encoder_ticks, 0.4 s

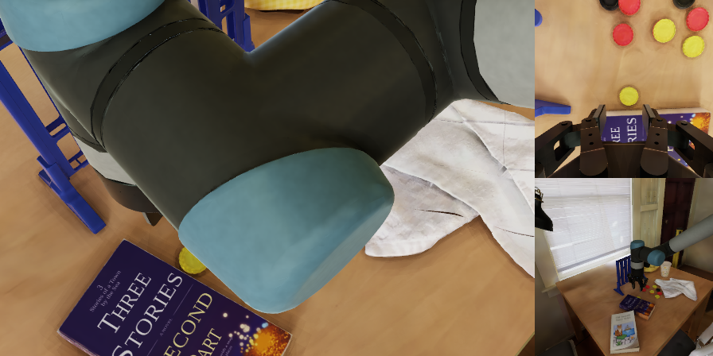R joints -177 -61 100 -129 -90 74, 604 164 87, 0 0 -100, -95 -32 0, 42. Camera 414 219 536, 35 -29 -89, -63 -77 1
32,1351,3185,582,1022,2889,42

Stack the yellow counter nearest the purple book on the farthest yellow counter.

32,1357,3190,577,1024,2895,42
